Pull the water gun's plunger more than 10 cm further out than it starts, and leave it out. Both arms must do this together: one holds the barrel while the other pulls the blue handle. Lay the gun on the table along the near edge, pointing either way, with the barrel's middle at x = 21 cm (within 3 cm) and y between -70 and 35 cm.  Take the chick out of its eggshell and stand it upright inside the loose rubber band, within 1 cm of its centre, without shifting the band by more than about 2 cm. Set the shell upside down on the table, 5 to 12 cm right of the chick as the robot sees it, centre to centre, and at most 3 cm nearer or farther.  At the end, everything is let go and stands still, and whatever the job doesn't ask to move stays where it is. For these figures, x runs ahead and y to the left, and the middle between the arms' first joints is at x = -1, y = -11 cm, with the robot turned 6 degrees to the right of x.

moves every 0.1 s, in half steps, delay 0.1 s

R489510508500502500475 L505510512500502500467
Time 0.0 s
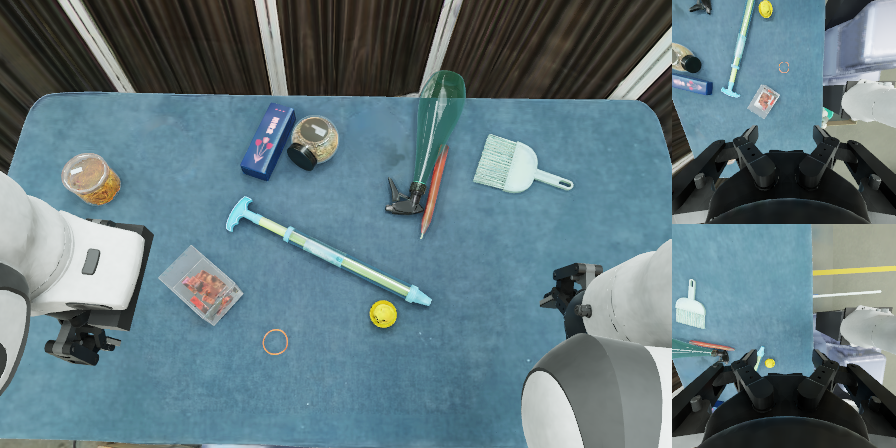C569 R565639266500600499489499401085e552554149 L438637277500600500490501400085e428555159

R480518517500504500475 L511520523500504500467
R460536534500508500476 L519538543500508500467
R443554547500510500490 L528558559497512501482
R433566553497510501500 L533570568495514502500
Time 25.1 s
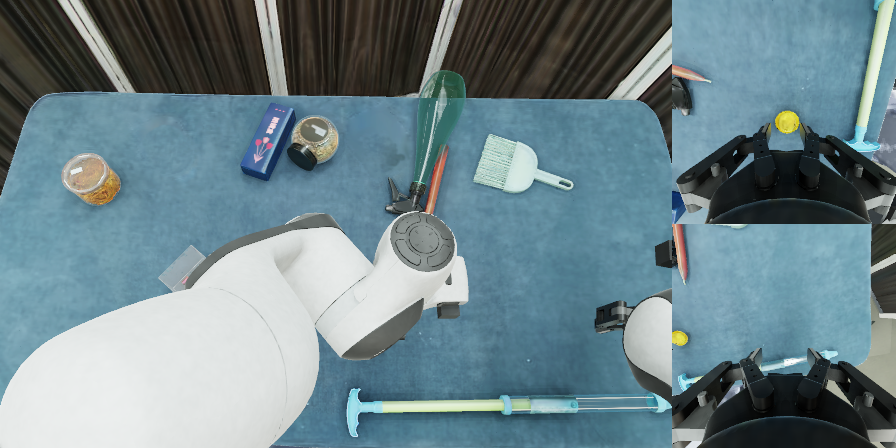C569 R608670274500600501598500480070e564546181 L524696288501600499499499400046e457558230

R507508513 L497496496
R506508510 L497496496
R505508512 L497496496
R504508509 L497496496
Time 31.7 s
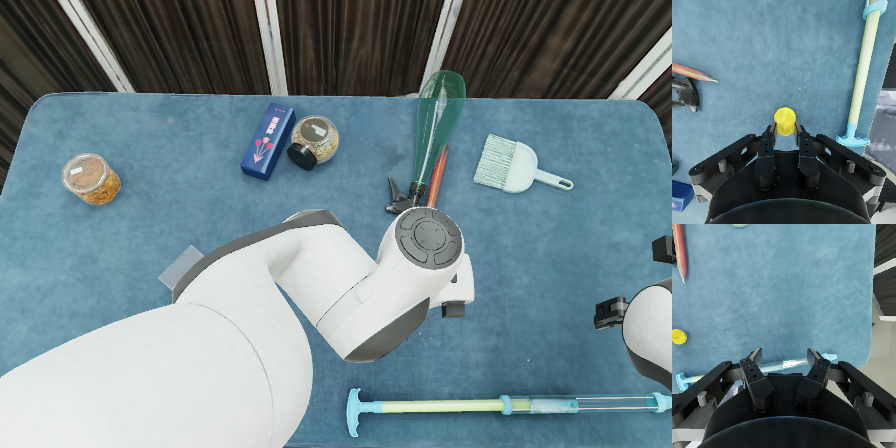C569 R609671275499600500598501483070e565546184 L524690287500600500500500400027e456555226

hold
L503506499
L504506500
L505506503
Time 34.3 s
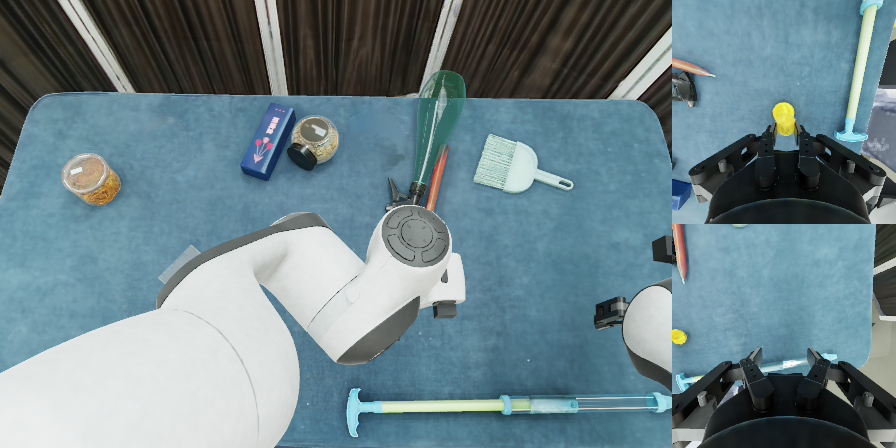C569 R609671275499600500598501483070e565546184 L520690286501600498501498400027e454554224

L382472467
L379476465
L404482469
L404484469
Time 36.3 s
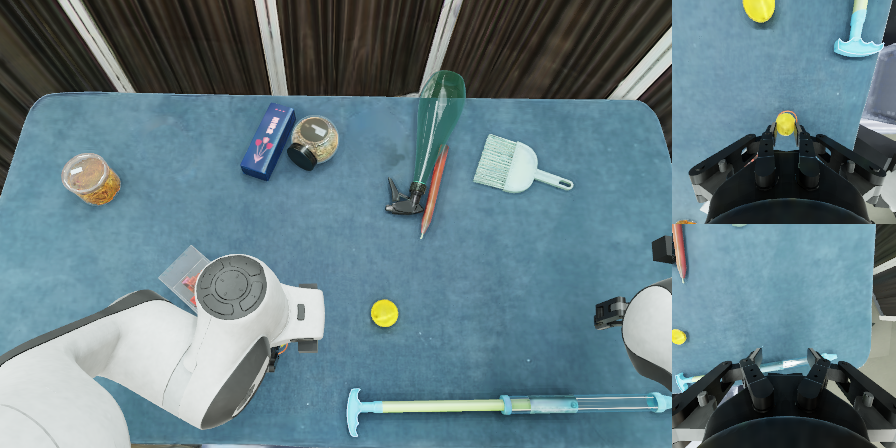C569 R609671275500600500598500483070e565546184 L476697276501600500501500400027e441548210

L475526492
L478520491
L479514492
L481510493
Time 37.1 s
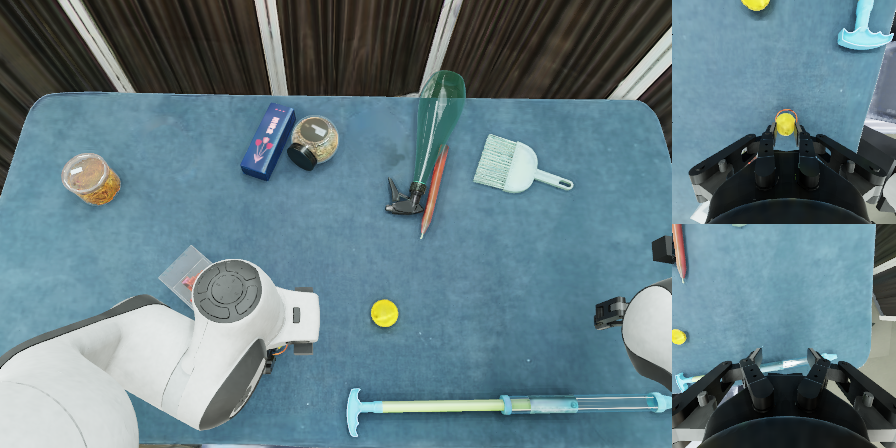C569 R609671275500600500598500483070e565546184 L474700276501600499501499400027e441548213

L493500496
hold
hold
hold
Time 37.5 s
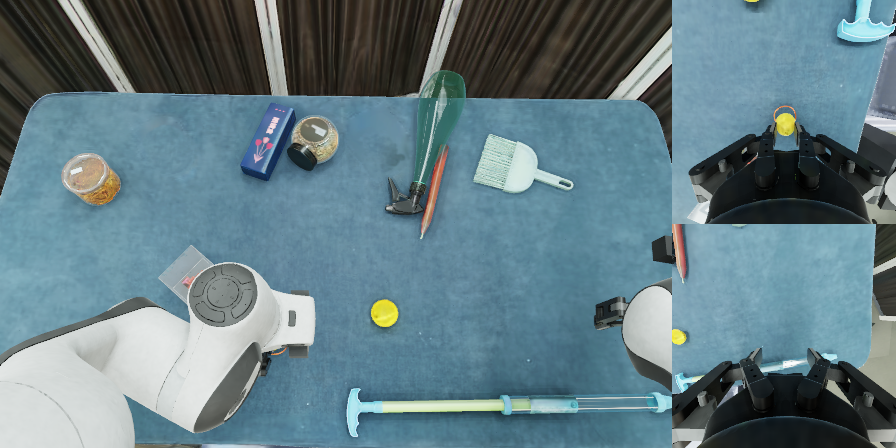C569 R609671275500600500598500483070e565546184 L473701275500600500500500400027e441548213

hold
hold
hold
hold
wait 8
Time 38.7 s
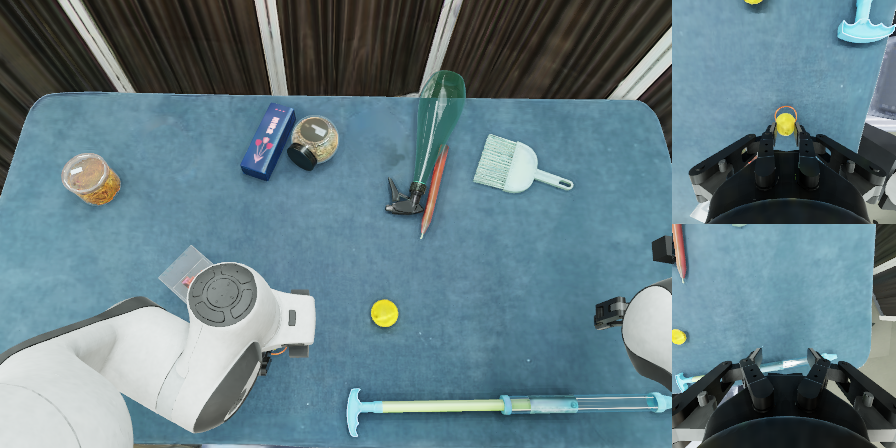C569 R609671275500600500598500483070e565546184 L473700276501600500500500400027e441548213

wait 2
L501502498
L501504498
L503508499
L502512501
L504516502
L504522502
L504524502
L504528502
L503528504
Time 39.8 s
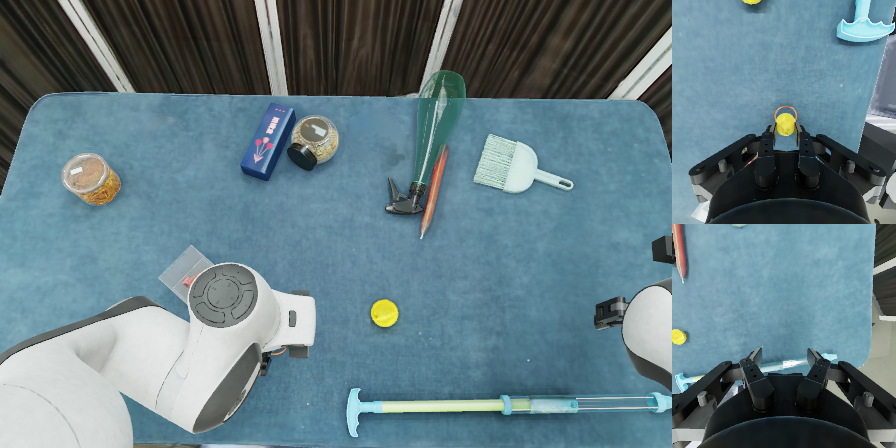C569 R609671275500600500598500483070e565546184 L473700276500600500499500400027e441548213

L503526504
L503524504
L504522504
L504520506500496500525
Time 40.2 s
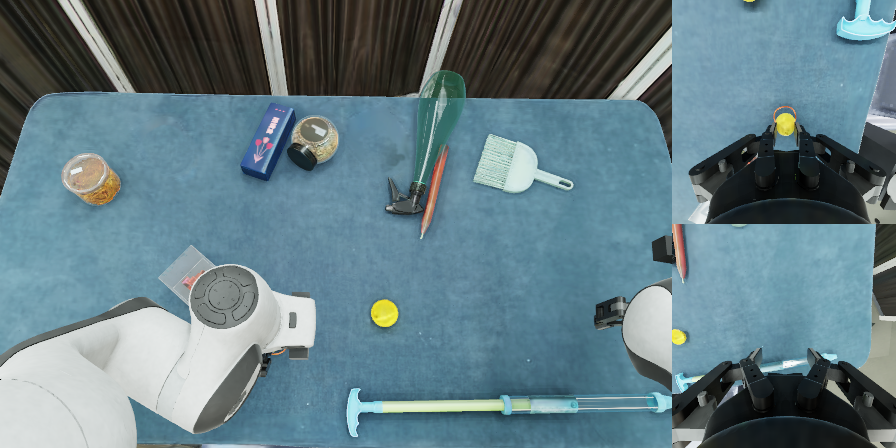C569 R609671275500600500598500483070e565546184 L473701275500600500499500400027e441549214

L504520506500496500525
L502518505500498500525
L502514505498498499519
L501508507498498499507
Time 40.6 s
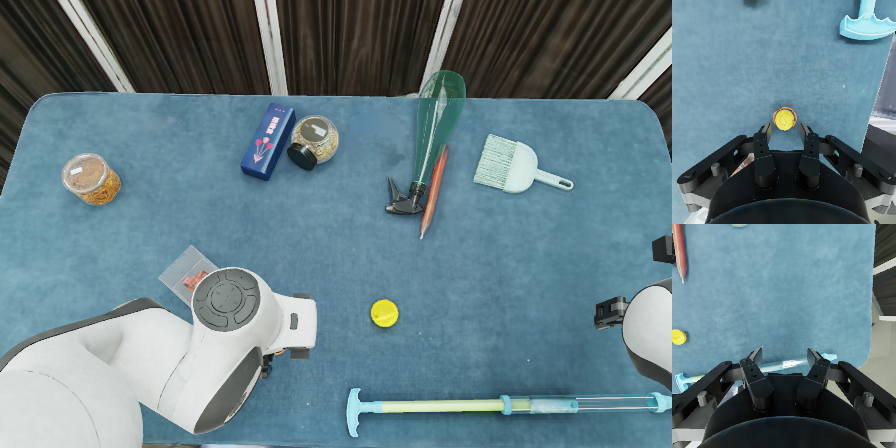C569 R609671275500600500598500483070e565546184 L473703275500600500500500400049e442549216

L501502507
L503496508
L502494505
L501496503
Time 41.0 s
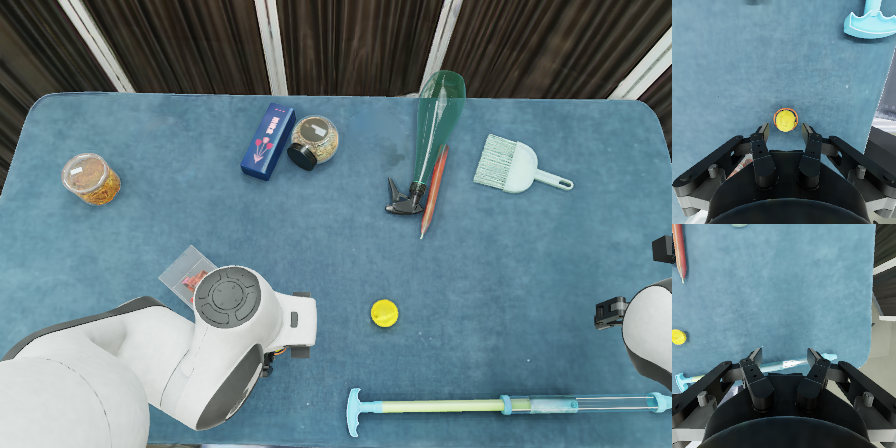C569 R609671275500600500598500483070e565546184 L473704276500600500500500400052e443550218

hold
L499498497
L497498496
L497490496
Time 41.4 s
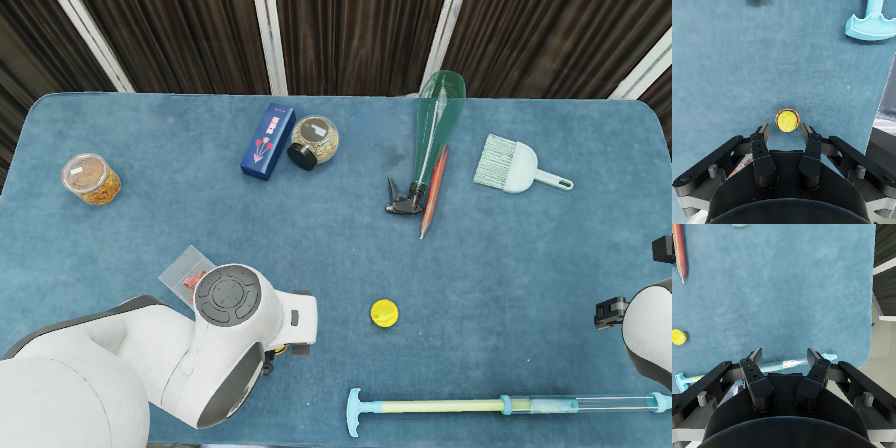C569 R609671275500600500598500483070e565546184 L474704276501600500501500400052e443550218

L499480497
L499456497
L499432497
L499412497
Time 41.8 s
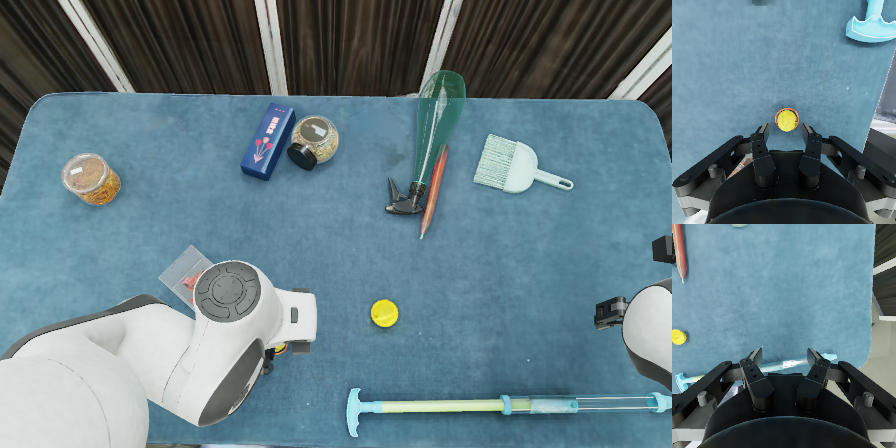C569 R609671275500600500598500483070e565546184 L473704276500600499502499400052e443550218

L500398496504506500500
L502410492504506500500
L501426489504506500500
L500452487503506499500
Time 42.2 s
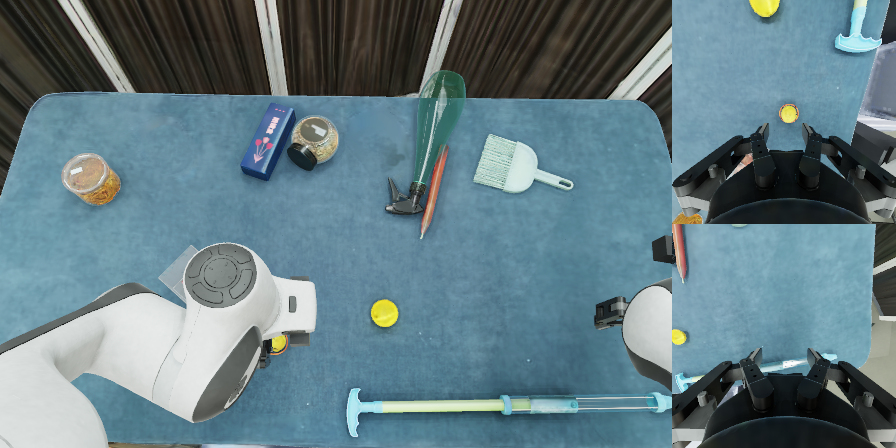C569 R609671275500600500598500483070e565546184 L473693278500600499503499400052e439547207

L499474484
L499488484
L497494483
L499494484
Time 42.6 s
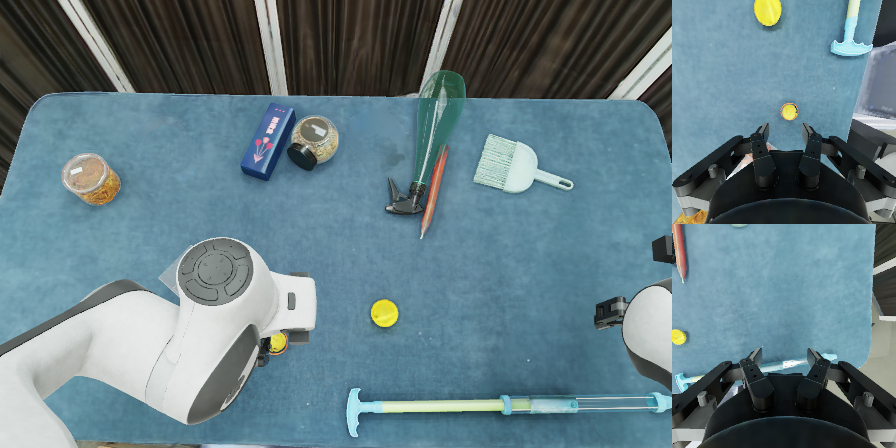C569 R609671275500600500598500483070e565546184 L474688278500600500502500400052e437546202

L499494484
L499494488
L497492492
L497494496
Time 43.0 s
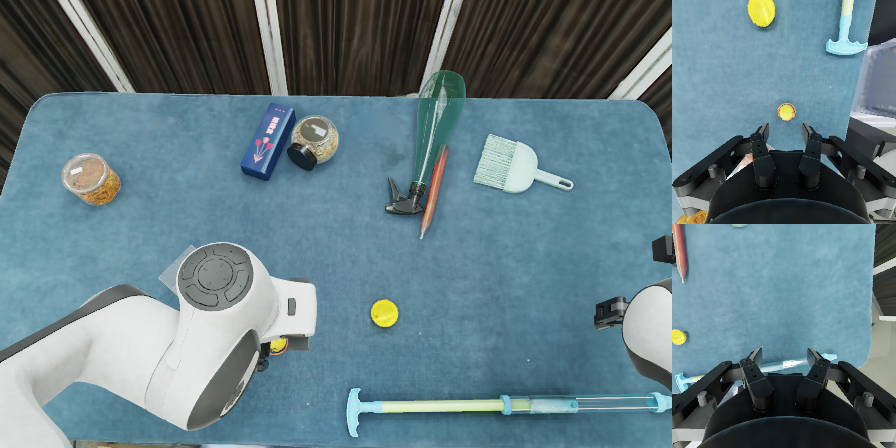C569 R609671275500600500598500483070e565546184 L474688276500600499500499400052e437546200

L498496499
hold
hold
L501504503
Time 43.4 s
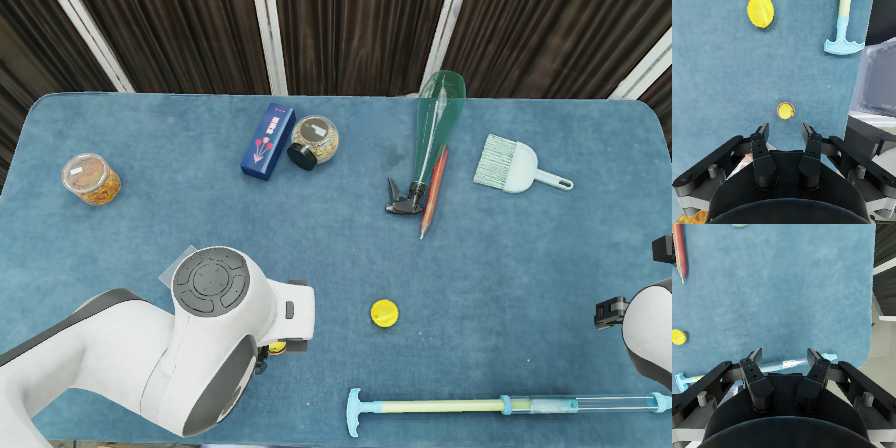C569 R609671275500600500598500483070e565546184 L473687276500600500500500400052e436546198

L501504503
L501504503
L501504503
L501504503
L501504503
L501504503
L501504503
L501504503
L501504503
L501504503
L501504503
hold
L503500504
L502500505
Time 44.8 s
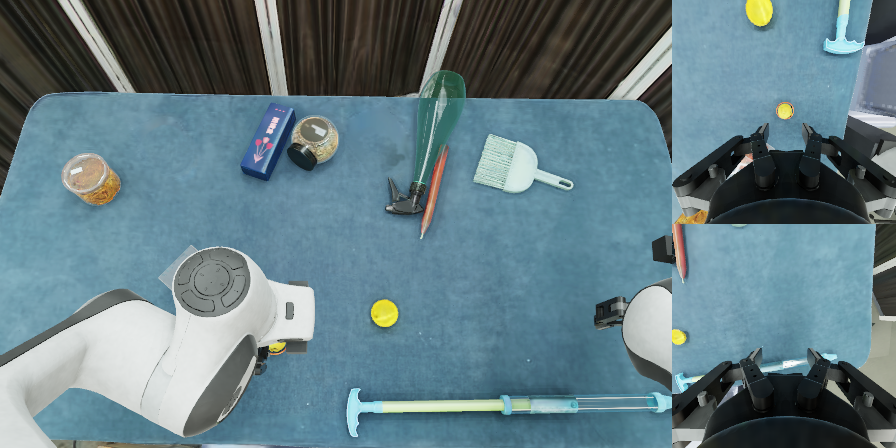C569 R609671275500600500598500483070e565546184 L473688275500600499500499400052e436546199

L502498505
L502498505
hold
hold
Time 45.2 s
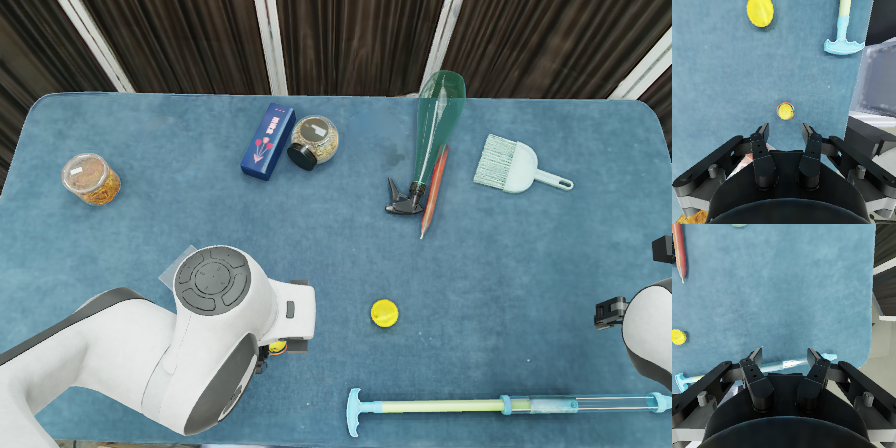C569 R609671275500600500598500483070e565546184 L473687276500600500500500400052e436546199

hold
hold
hold
R487502503 L496486504500500500518
R473506504 L494472508500500500518
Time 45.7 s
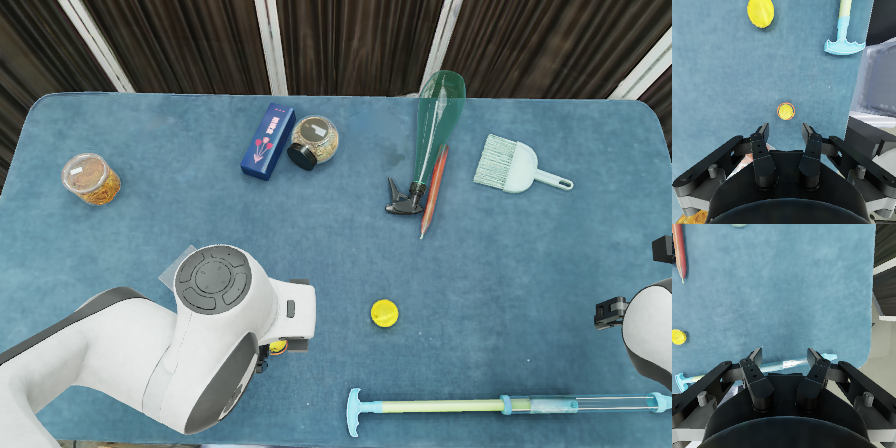C569 R609671275500600500598500483070e565546184 L474687276500600500500500400052e436546199

R445510508 L489446517500500500518
R419516510 L483420520500500500506
R411518507 L478410520
R403520505 L474396520
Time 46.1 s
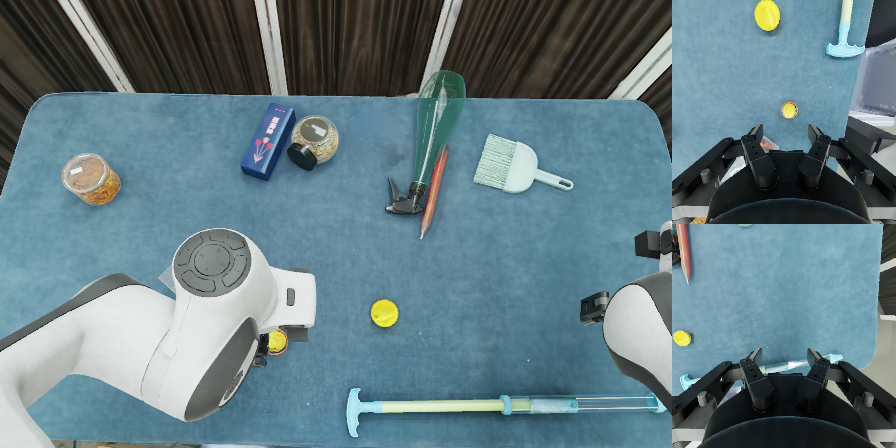C569 R602672277500600499598500482070e564546185 L473683279500600499500499400070e435546198

R403520505 L473392518
R401518506 L471390517
R396518506 L468402524
R394516505 L461416532
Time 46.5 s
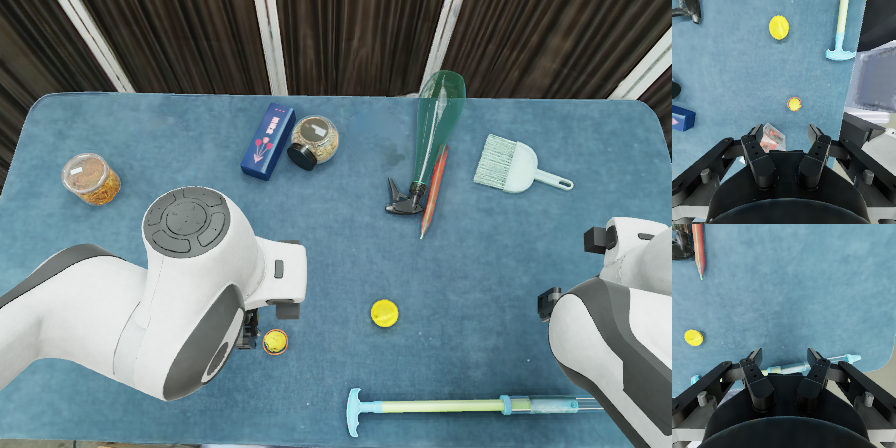C569 R589675279501600497599499483070e563546186 L471670284501600499501499400070e432546191

R394516505505500503500 L458430539
R394516505505500503500 L449452552
R392518506506502505500 L442466562
R394520507506502505500 L439480572499502506500
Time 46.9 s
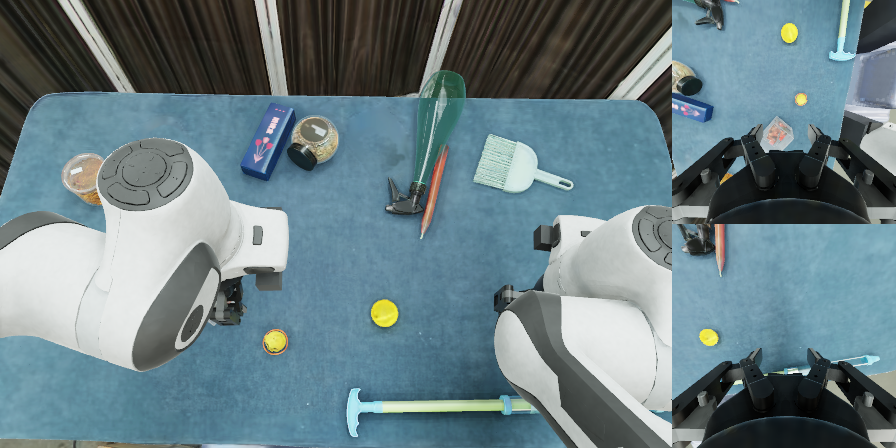C569 R575677281503600498599497484070e561546187 L467660291503600500501500400070e431546189

R394522507504502506500 L442494569499502506500
R395522507504502506500 L449500566496504507500
R397524508502504505500 L456504561496504507500
R398524511502504505500 L467502544496504507500
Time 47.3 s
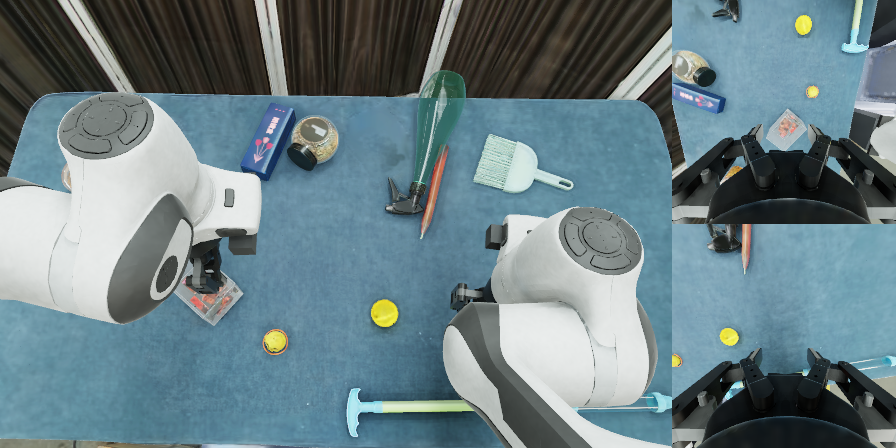C569 R561679282502600499599497484070e559546188 L461658299503600501502501400070e432546194

R398524511502504505500 L474500529498504508500
R398522516502502505500 L478496516499504506500
R402526517502502505500 L482492504499504506500
R402532520502502505500 L482490500499502506500
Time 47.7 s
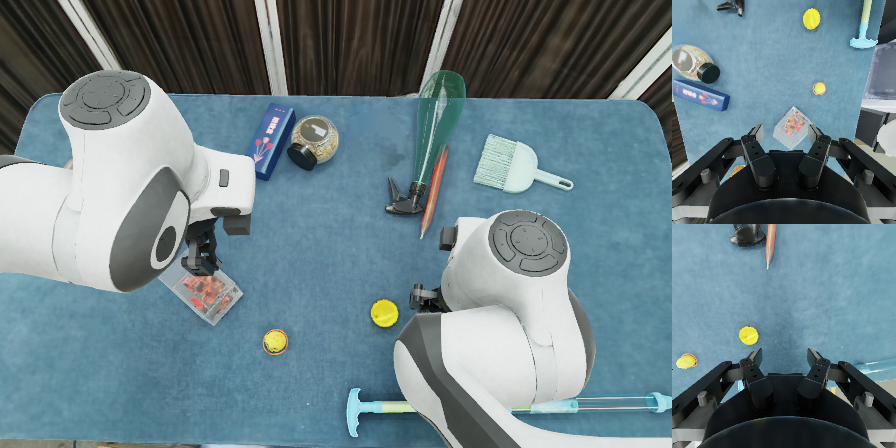C569 R545683283502600499599498484070e556546193 L458660306503600500501500400070e433546200

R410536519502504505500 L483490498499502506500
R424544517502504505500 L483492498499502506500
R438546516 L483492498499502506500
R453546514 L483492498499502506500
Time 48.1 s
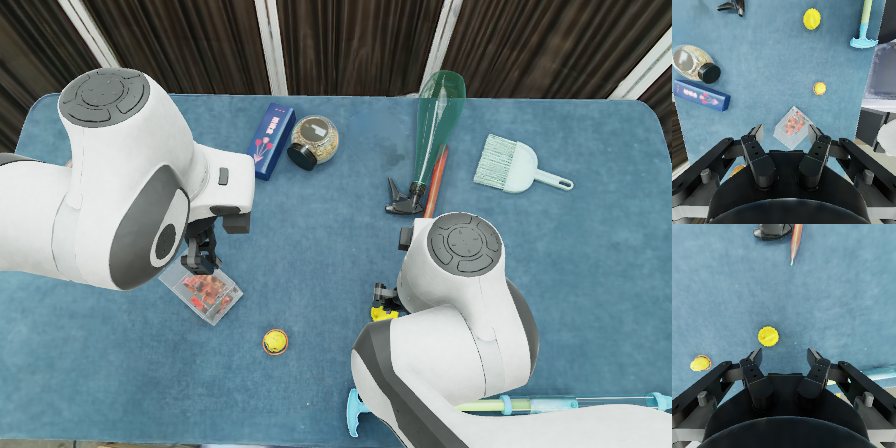C569 R534687284502600499599498484070e553547199 L458659306503600500501500400070e433546200

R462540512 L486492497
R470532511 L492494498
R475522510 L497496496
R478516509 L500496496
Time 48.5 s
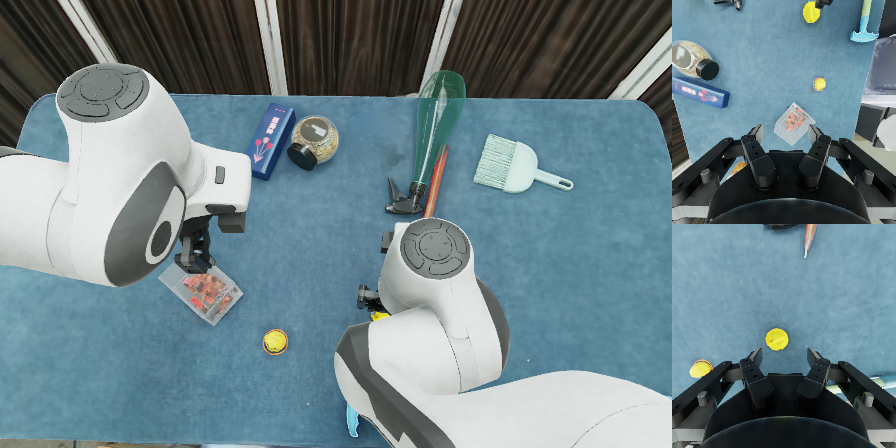C569 R528694285502600499599498484070e550549207 L456659306500600499500499400070e433546200

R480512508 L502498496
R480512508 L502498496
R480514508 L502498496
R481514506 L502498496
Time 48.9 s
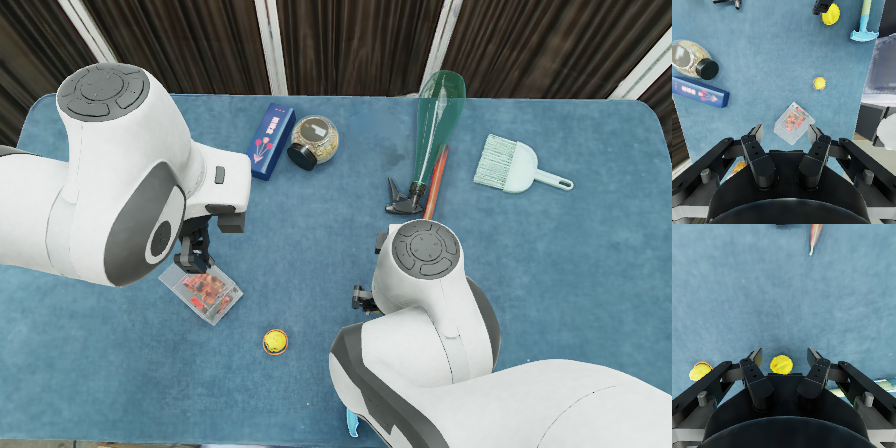C569 R526696285502600499599498484070e549550209 L456659306500600499500499400070e433546200

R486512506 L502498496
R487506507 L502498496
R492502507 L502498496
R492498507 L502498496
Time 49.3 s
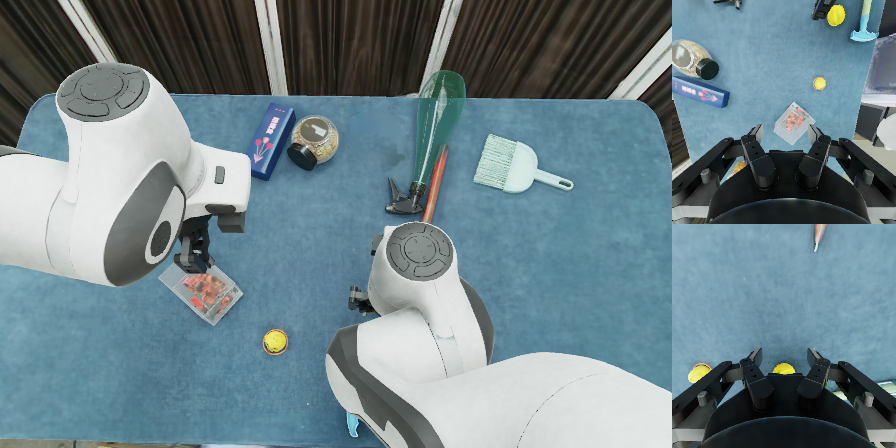C569 R525698286502600499599498484070e548551211 L456659306500600499500499400070e433546200

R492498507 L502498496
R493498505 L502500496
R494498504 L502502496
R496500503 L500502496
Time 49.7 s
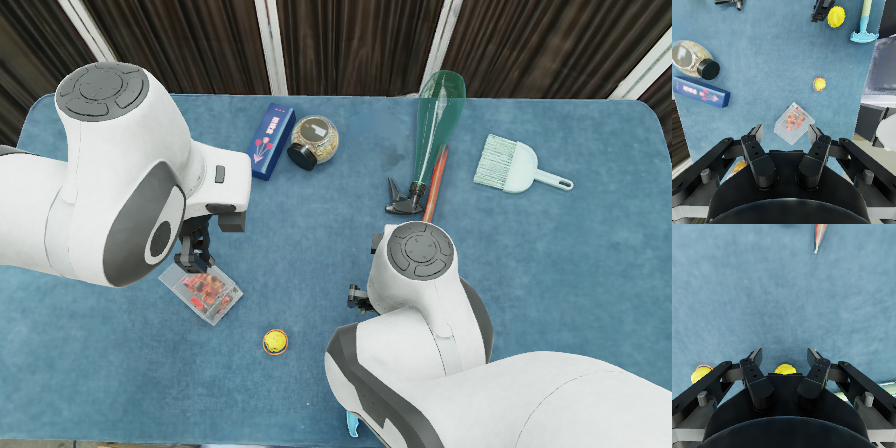C569 R524698286501600499599499483070e548551211 L456658306500600500500500400070e432546200

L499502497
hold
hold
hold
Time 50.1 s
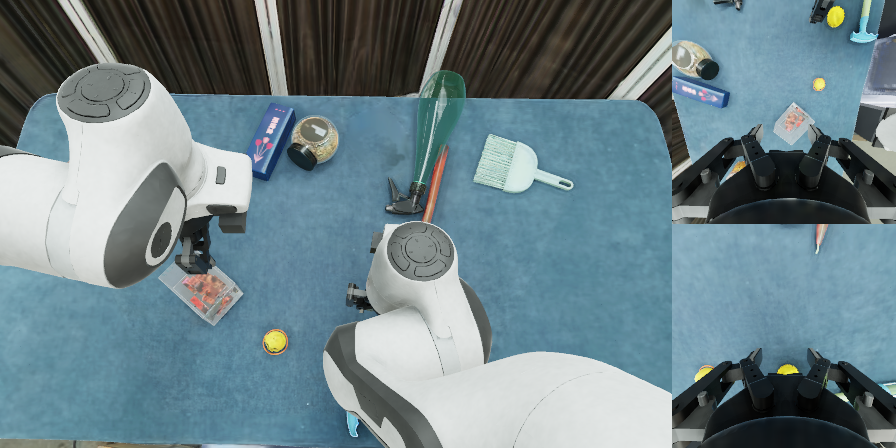C569 R524698286500600500598500482070e548551211 L456658306500600499500499400070e432546200

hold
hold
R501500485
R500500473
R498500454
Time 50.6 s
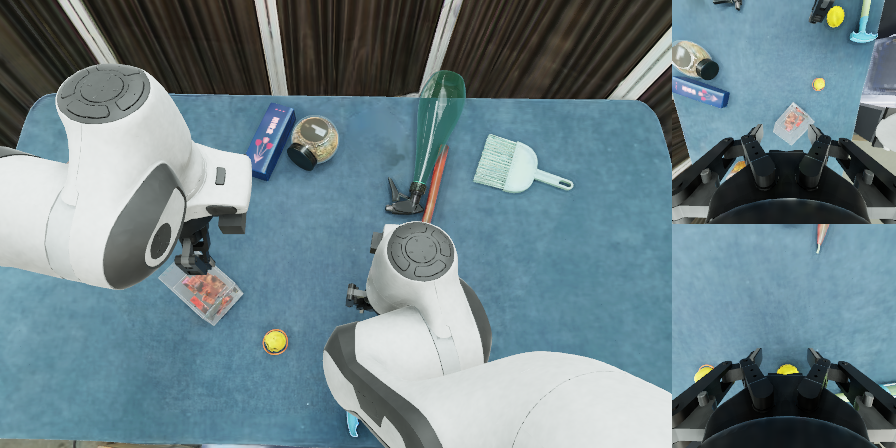C569 R524698286500600500598500483070e548551211 L456658305500600499500499400070e432546200

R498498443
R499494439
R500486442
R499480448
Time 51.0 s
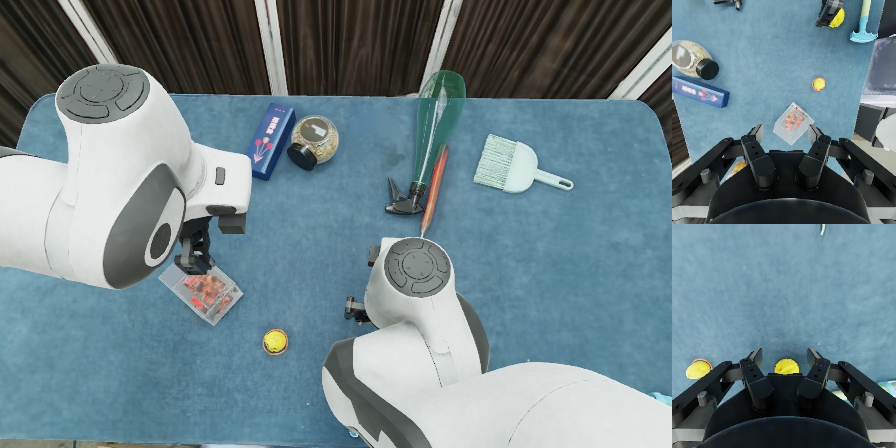C569 R523700281500600499599500484070e547551211 L456658305500600499500499400070e432546200

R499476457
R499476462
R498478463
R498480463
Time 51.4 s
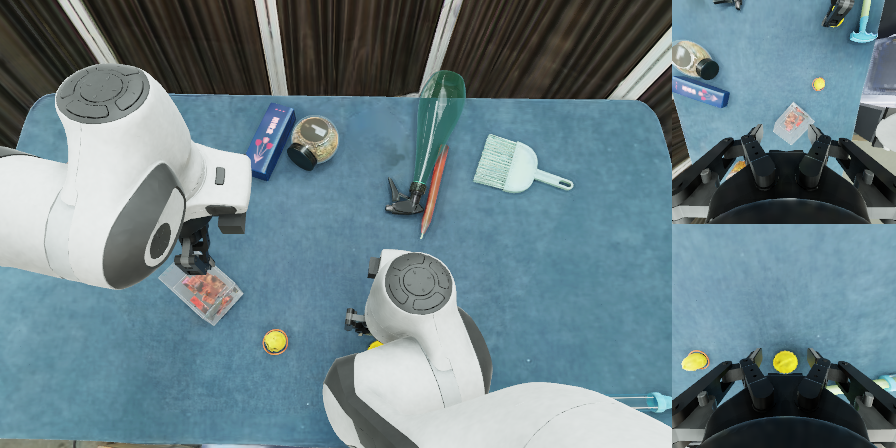C569 R523700277500600499599500485070e548550208 L456658305500600499500499400070e432546200

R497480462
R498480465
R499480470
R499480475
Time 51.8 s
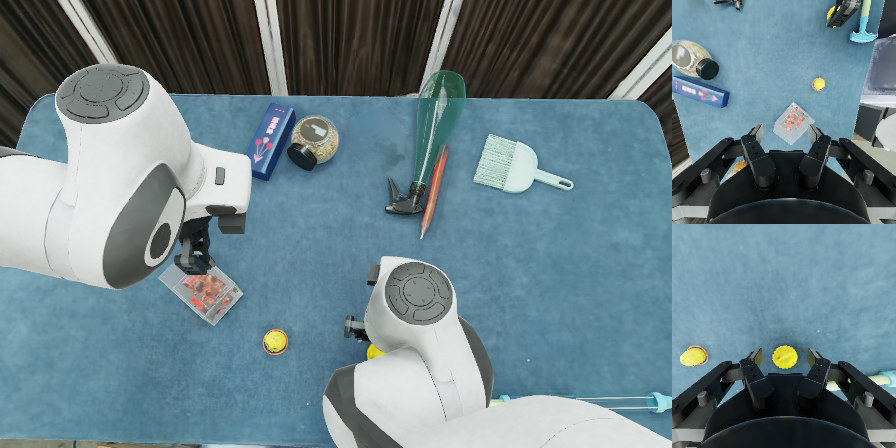C569 R523700275500600499599500485070e548550207 L456658305500600499500499400070e432546200

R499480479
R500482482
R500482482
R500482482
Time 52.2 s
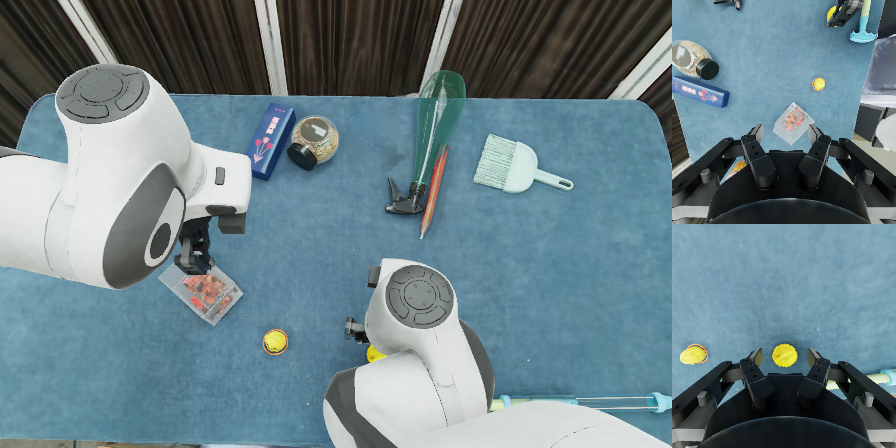C569 R523700274500600499599500485070e548549206 L456658305500600499500499400070e432546200

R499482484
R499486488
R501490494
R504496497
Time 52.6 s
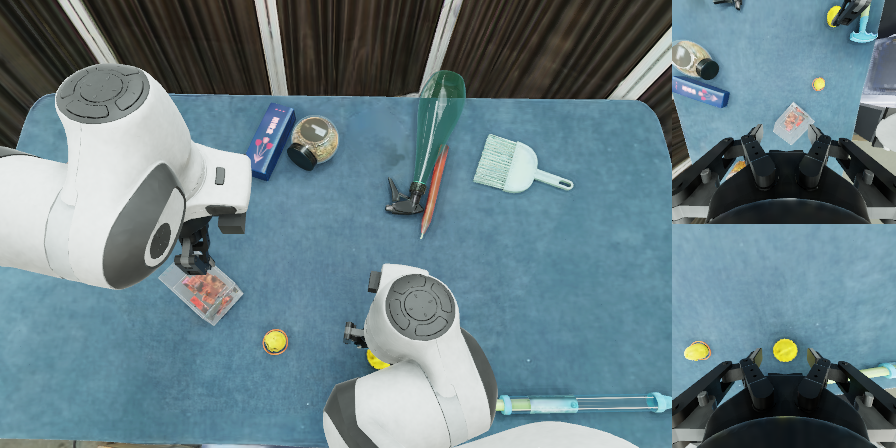C569 R522698272500600500598500483070e549548202 L456658305500600499500499400070e432546200

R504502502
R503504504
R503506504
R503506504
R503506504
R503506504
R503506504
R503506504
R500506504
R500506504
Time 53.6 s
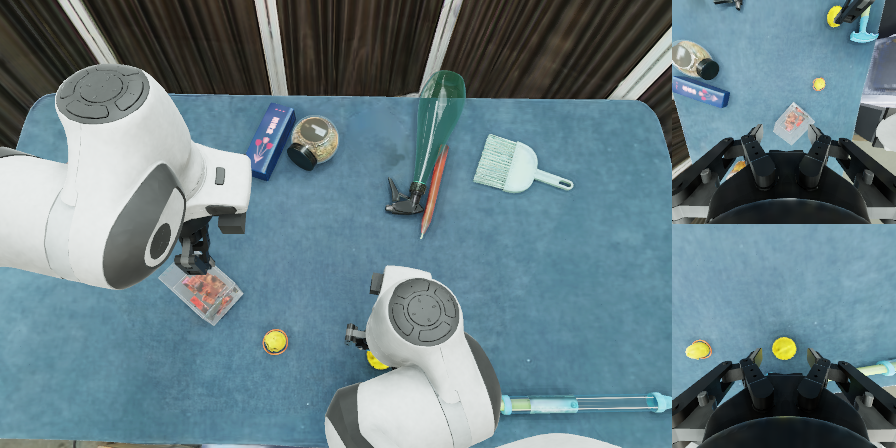C569 R523697271499600501598501482070e549548201 L456658306500600500500500400070e432546200

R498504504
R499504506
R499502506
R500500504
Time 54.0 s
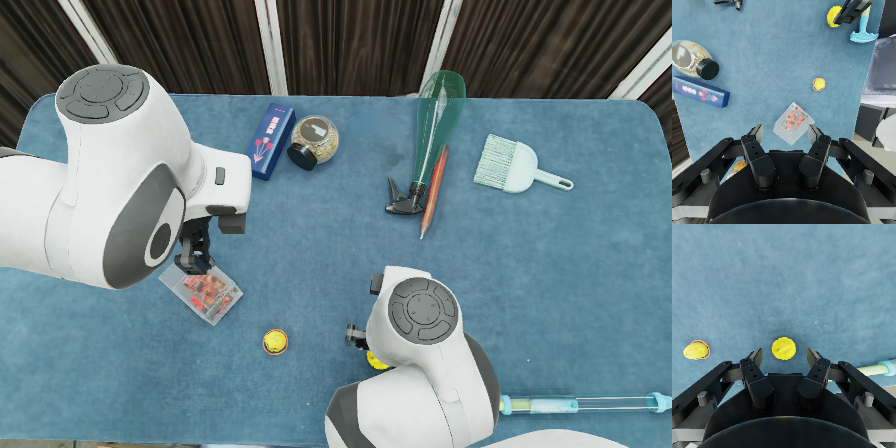C569 R523698271500600500598500482070e549548202 L456658306500600500500500400070e432546200

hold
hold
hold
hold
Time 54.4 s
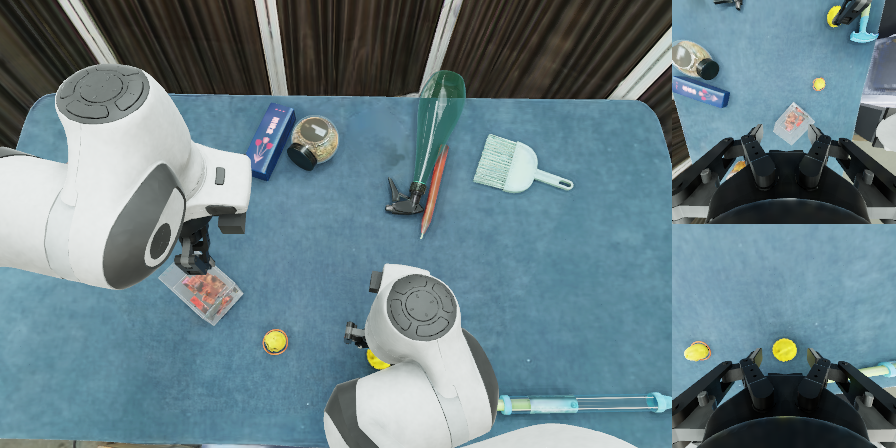C569 R523698272500600500598500482070e549548202 L456658306500600500500500400070e432546200

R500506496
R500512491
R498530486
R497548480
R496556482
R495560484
